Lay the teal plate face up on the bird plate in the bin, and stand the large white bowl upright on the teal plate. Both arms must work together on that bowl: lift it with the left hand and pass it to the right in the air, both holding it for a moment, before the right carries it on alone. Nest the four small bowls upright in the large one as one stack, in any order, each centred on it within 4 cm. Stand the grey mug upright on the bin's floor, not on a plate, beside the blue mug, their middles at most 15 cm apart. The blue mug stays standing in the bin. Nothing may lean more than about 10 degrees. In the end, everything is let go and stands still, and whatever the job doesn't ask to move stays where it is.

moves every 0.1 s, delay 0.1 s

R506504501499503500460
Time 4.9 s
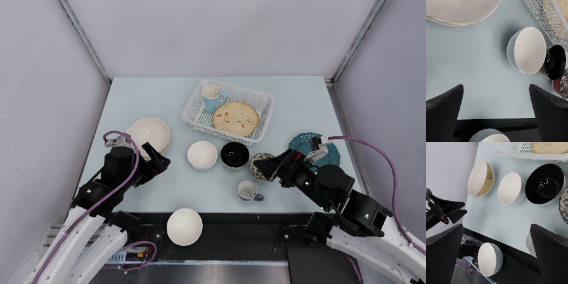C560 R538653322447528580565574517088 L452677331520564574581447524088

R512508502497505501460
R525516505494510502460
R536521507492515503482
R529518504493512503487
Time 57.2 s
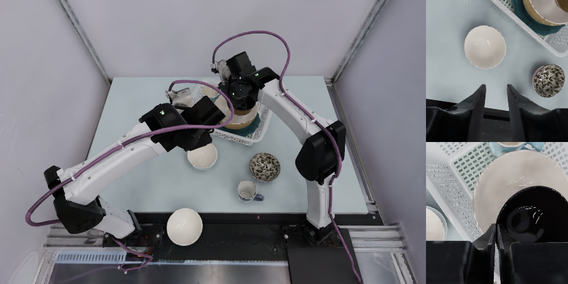C560 R514669392467579552579493561003 L490651341498578563594480526029

R491498515507497506498 L515525485499493505500
R489497511509496507498 L519529481499494506500
R491496508508497506498 L514526483499495506500
R491487507507497505498 L513527484499494506500
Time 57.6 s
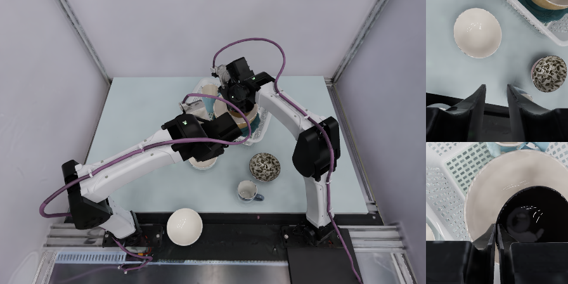C560 R514678394466579551578494562003 L497658335497579561594482528029

R490473509509497506498 L512526485499494506500
R490468510510497507498 L518529481499494506500
R491469509509497506498 L513524484499496506500
R491470508509497506498 L514523484500495506500
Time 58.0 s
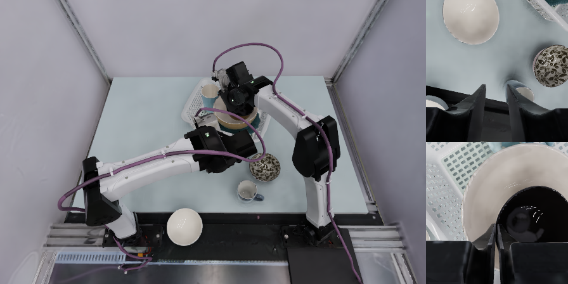C560 R514680394466579551578494562003 L504665329494581559594486530029

R493472506507498505498 L515520485500495505500
R494473505507498505498 L519522482500495505500
R496476504506499504498 L516518485500496505500
R497481503504499503498 L513516487500496504500
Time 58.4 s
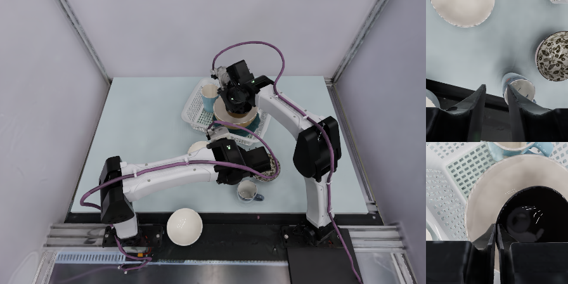C560 R513677395463576553577494563003 L511673323491582556594489531029

R498489503 L509511490501496503500
R499498502 L509510490501496503500
R501505500 L508511489500497504500
R502508499 L506510491500498504500
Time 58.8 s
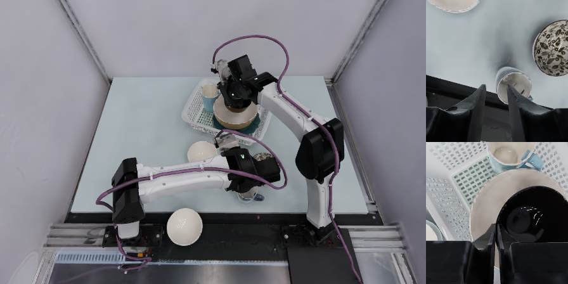C560 R511671396460572556577493564003 L516677320490582556594489533029

R502509499 L503508493500498504500
R502508499 L501506494500498504500
R502508499 L501505494500498504500
R502508499 L501506493500498504500
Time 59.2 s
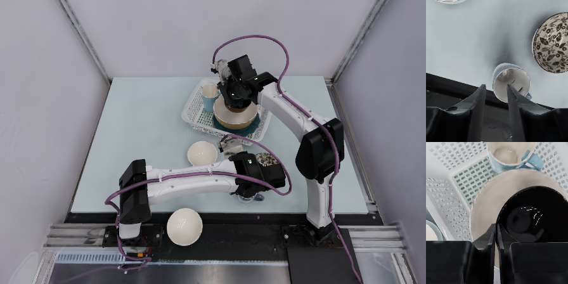C560 R511671396460572556577493564003 L519679318489582556594489533029

R501508499 L501507493499498504500
R501507499 L500507493499498504500
R500507500 L498505495500498504500
R500506500 L496503496500498504500
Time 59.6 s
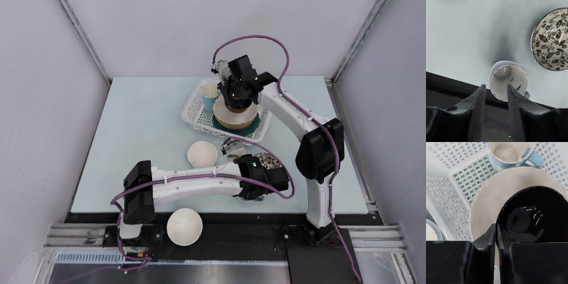C560 R512671396460573555577493564003 L520681317489582556593490534029

R500506500 L495502496499499504500
R500504500 L495502497499499504500
R500503500 L495502497500499504500
L496502497500499504500
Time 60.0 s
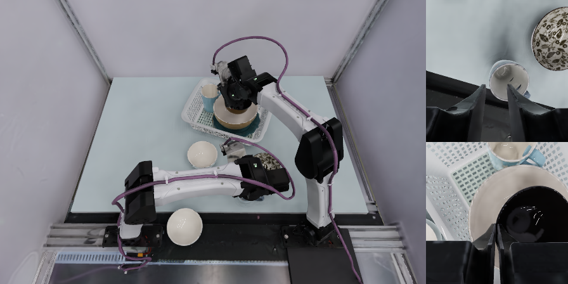C560 R512672396461574555577494564003 L520681317488582555593490535029

L496502498500499503500
L497500499
L498499501
hold
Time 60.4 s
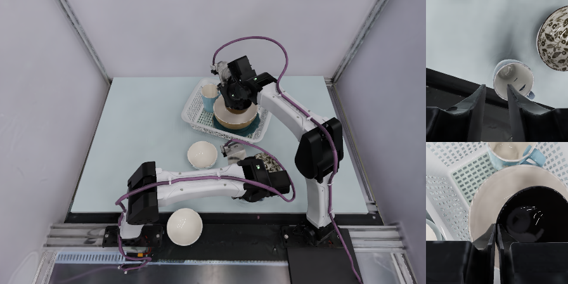C560 R512672396461574555577494564003 L519682316485582555593493535029

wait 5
R500513500501501498498 L501510500
R500522501 L501518499
R500527501501501497498 L501522498
R502527501500501497498 L501525498
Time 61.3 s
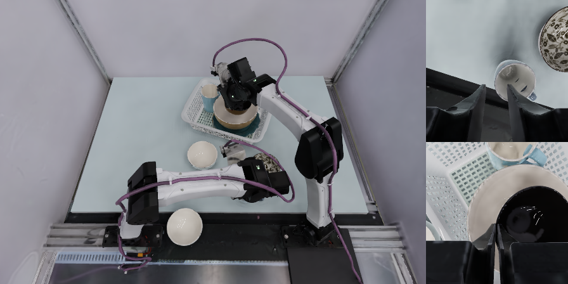C560 R512675396461574554577493564003 L519683316484582555593494536029

R501521503502501497498 L502523498
R500518503502500498498 L502522498
R500516502502500498498 L502519498
R500515501 L502517499
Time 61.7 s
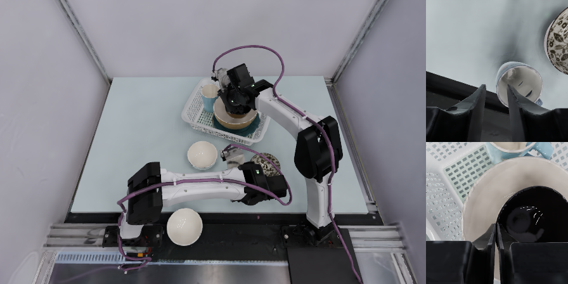C560 R513681396462575554577493563003 L519688315484582555593494536029

R500514501 L501516499
R500515500 L499518499
R500516500 L499519498
R500516500 L499519498
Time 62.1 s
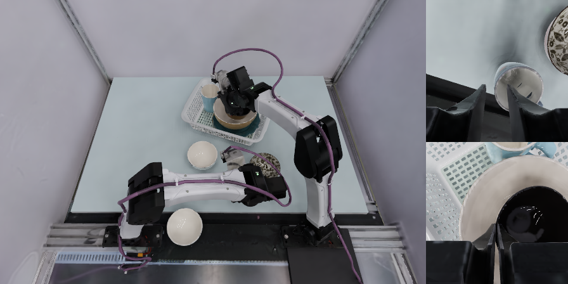C560 R512683396462575555577493563003 L520691316485582555593493536029

R500514500 L499517498
R500511499 L499513498
R500509499 L499510498
R501508499 L498509498
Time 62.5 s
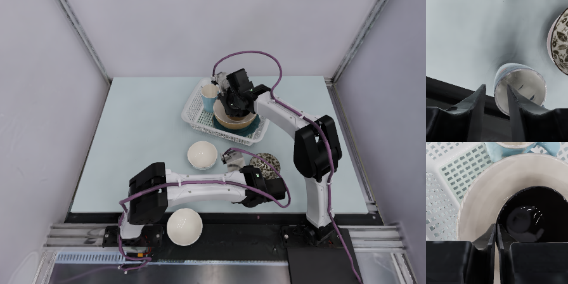C560 R512685397462575555577493563003 L520693316485582555593493536029

R501507499 L498509498
R501507498 L497509498
R501506498 L497508499
R499504498 L498505499
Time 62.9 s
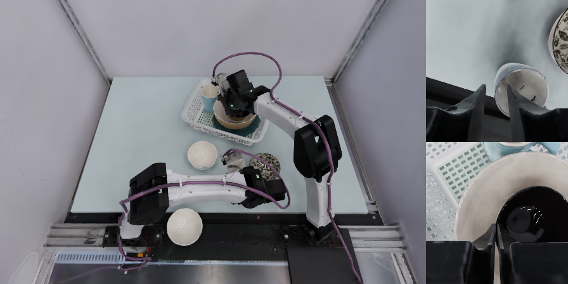C560 R513686397463575555577492563003 L520694315485582555593493536029

R498501499
hold
hold
hold
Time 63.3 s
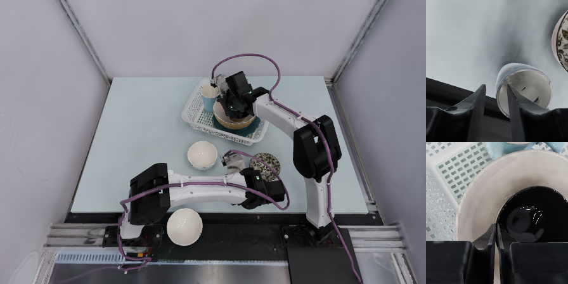C560 R512687396463575555577491563003 L519695315485582555593494535029

hold
hold
R501499500500500500518 L500499501500500500470
R501499500500500500518 L500499501500500500470
R501500500500500500516 L500499501500500500481
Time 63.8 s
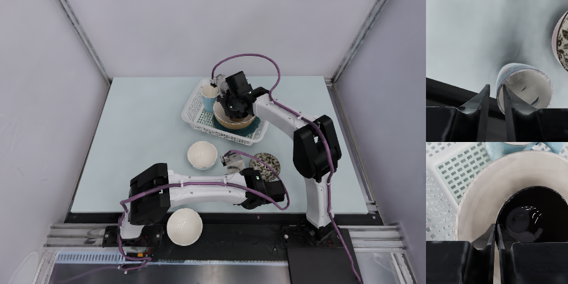C560 R512687397463574556577490563011 L520695315485582555593493535012

R501501498 L499499501500500501495
R502502497 L499499501500500500495
R502502497 L500499501500500500495
R502502497
R502492494
R503482492
R506468488 L500488500
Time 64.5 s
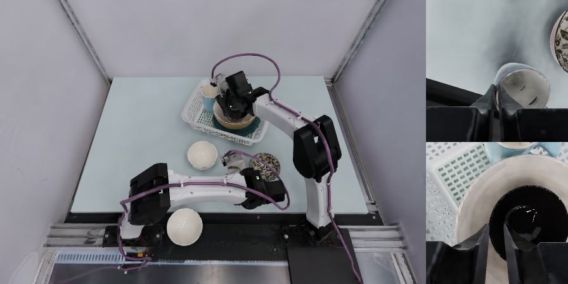C560 R512687397463574556577490563020 L520695315485582555593493535005

R507453486 L500477500
R509444487 L499462502
R510441488503500503500 L500450505500501499495
R510452489502500503500 L500453505
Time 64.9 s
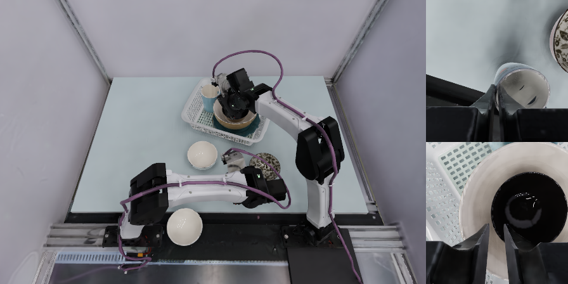C560 R514682393465577554576490564020 L520691315484582555593494535005

R512464488500500503500 L491459514500504499495
R514473487498500503500 L482463525500505500495
R517475485498500504500 L478462534500507500495
R520477482497500505500 L477457540501508497495
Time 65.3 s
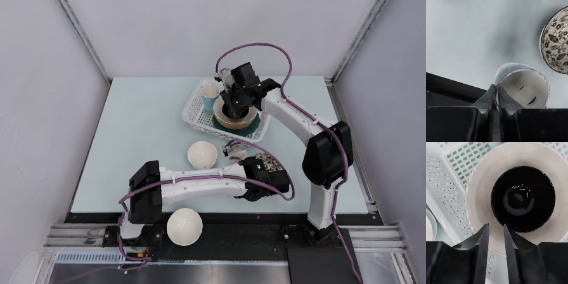C560 R517674390465576554577491563020 L518684319484582555594497533005

R521481477496499505500 L478457539501510496495
R522488474494498505500 L479460537501511496495
R515493479495498504500 L487470527501510496495
R515496479495498504500 L489473527501510495495
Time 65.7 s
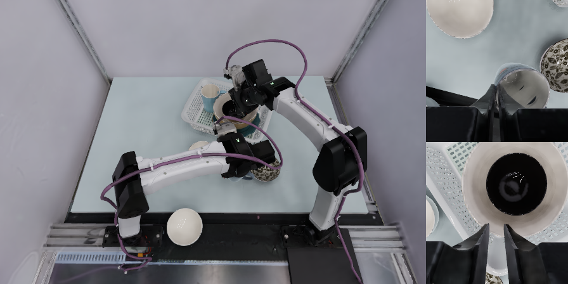C560 R524669386463576553578495562020 L510675331485582555596498528005

R515498478495498504500 L490473528500511494495
R519498475494497504500 L488470534500511493495
R516494481496498504500 L492470528501509492495
R515494481496498504500 L493469529502510492495
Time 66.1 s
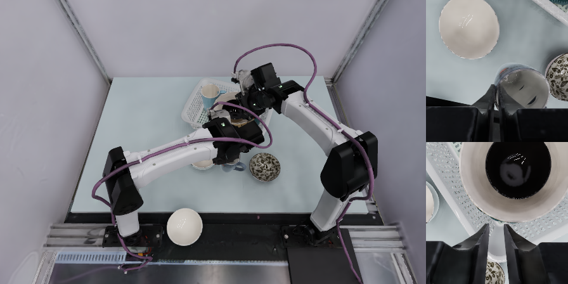C560 R529671381462578550578499562020 L504672340486583554597501522005

R514497479495497505500 L495468529502511491495
R517501475494497505500 L493465536502512490495
R514499480495498504500 L496465531503509489495
R514499480495498505500 L497461534505510489495
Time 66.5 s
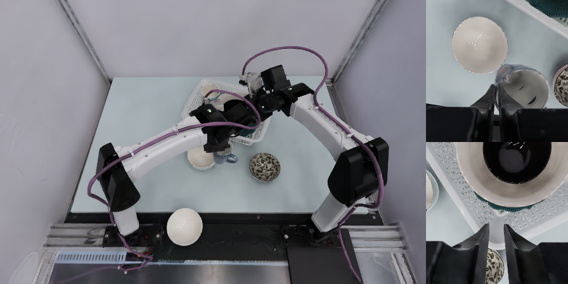C560 R535671377460578547578503562020 L498670348488585552599504517005

R513501479495497505500 L499460534505512488495
R516506476494497505500 L496459539505513488495
R513503480495497505500 L499463534506510488495
R511503481495497505500 L497465536506511489495
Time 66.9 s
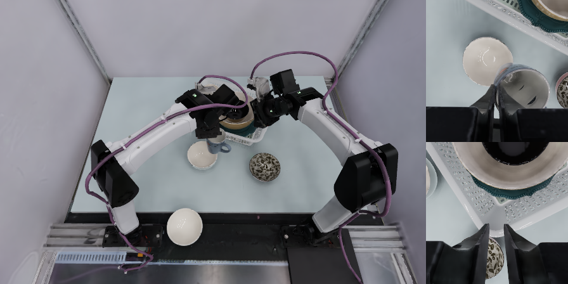C560 R540673373458579544578507562020 L492665357492585551599503511005

R511504480495497505500 L499468536506512490495
R514508477494497506500 L497467542505514490495
R511505480495497505500 L500472538506511490495
R510505481496497505500 L498477540505511491495
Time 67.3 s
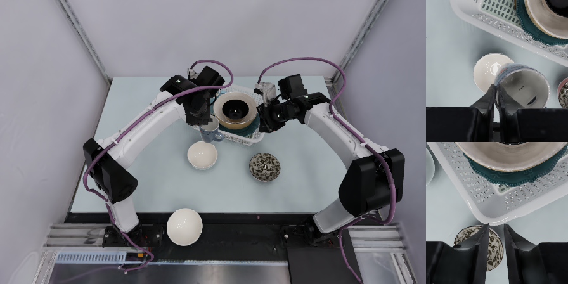C560 R545676369456580541578511561020 L487660366497585552600500505005

R509505481496497506500 L499479538504512492495
R512510478495497506500 L497475545505513491495
R509506483496498506500 L498476537506511492495
R508505484496497506500 L495477536505511493495
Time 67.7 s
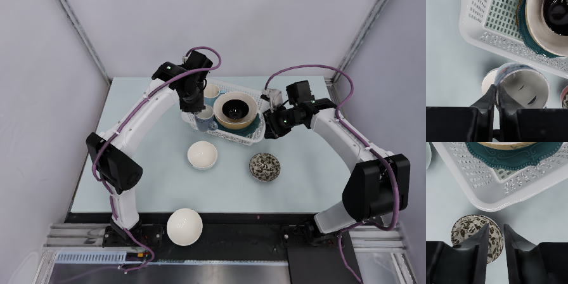C560 R550679364455581538578515561020 L483658377502586552600499499005

R507506484496496506500 L496478535504513493495
R510509481496497506500 L495476544505514492495
R508506484496497506500 L496480535505511492495
R505505484497497506500 L500491531504509493495
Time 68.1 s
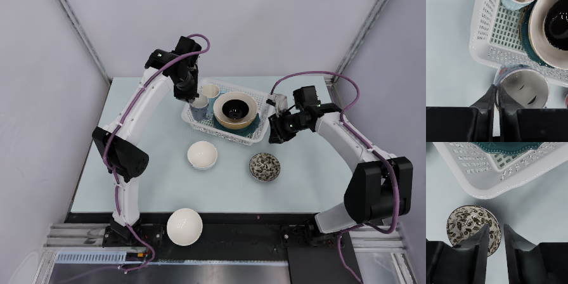C560 R554683361453581535578519560020 L478656388506586552600498492005

R502502487498496506500 L509498525504509494495
R503504485497497506500 L515500527505509493495
R503503487497497505500 L517500528506508492495
R501500489498498505500 L514494524507506492495
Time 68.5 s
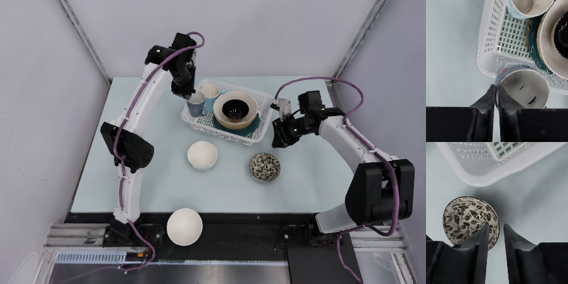C560 R556686358451581533577522560020 L476661394506587548599499489005

R500500490498497505500 L513488524509505491495
R499500489498498505500 L512484523510504491495
R499500490498498505500 L513483523510504491495
R499500489497498505500 L514484523510504491495
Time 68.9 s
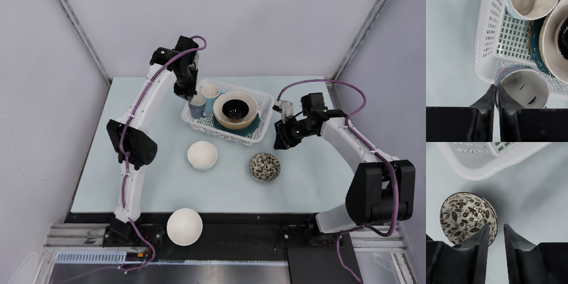C560 R558687357451581532577523560020 L477666397507588546599499487005

R499499490498498505500 L514486523510503491495
R499499491498498505500 L513486521509503491495
R499500490497498505500 L513486521509503491495
R498498491498498505500 L513485520509503491495
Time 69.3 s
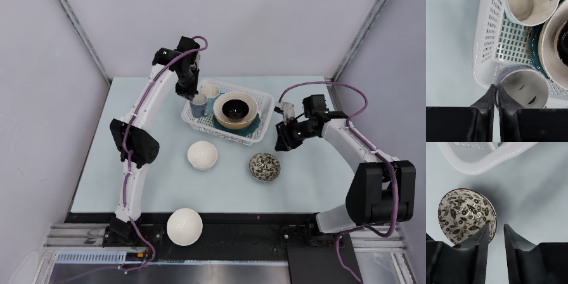C560 R559688356450581532576524560020 L478667399507588547599499487005

R497498491498498505500 L512483518509503491495
R496498491498498504500 L511479517510503491495
R495497491498498504500 L511477516510503490495
R495496492498498504500 L511477516510503490495
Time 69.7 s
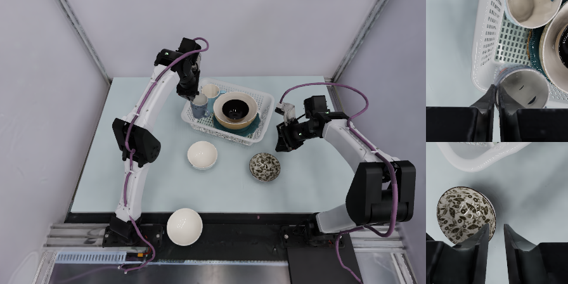C560 R560688356450581531576524560020 L478669400507588546599500487005

R495496493498498504500 L510477515510503491495
R496497493498499504500 L509478514509503492495
R497498494498499503500 L507480510508502494495
R498499496 L506482507506502495495
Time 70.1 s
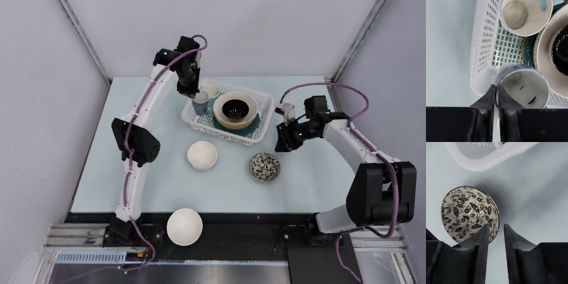C560 R559688355447579530575526561020 L480668403512586549599495485005

R499500497 L504486504505501497495
L501488501503500498495
L500492499
L498494498
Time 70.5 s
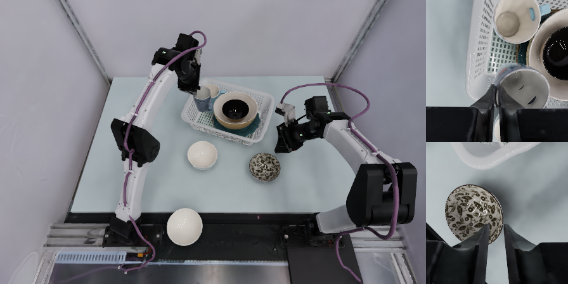C560 R558687354446579529574528561020 L482666404515584553598493483005

L498495498
L498496498
L499500498
L499503499
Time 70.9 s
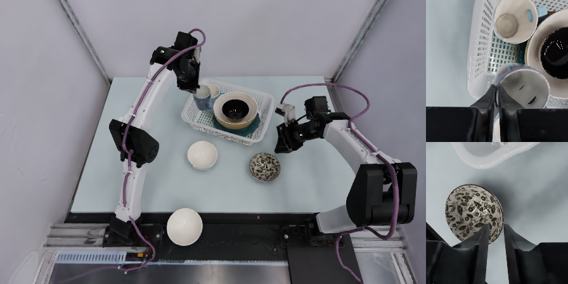C560 R558687354446579529574528561020 L481663404516583554598492483005

L499504499
L499504499
L499504499
L499504499
L499504499
L499504499
L499504499
R500507500500500500512 L498515500
R499514499500500500512 L498526501499500499495
